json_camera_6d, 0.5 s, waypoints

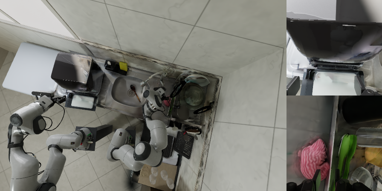R 242 38 1268, 63 14 77, 78 -1 -63, 27. L -654 2 970, 3 -37 93, 100 10 1, 89. Camera 1514, 0 -15 -99
{"right": {"position": [0.242, 0.038, 1.268], "rotation": [0.081, -0.990, 0.116, 0.775, -0.010, -0.631], "gripper": 0.027}, "left": {"position": [-0.654, 0.002, 0.970], "rotation": [0.095, -0.922, -0.374, 0.995, 0.099, 0.008], "gripper": 0.089}}

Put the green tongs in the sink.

{"right": {"position": [0.270, 0.036, 1.284], "rotation": [0.092, -0.985, 0.148, 0.812, -0.013, -0.584], "gripper": 0.027}, "left": {"position": [-0.654, 0.002, 0.970], "rotation": [0.095, -0.922, -0.374, 0.995, 0.099, 0.008], "gripper": 0.089}}
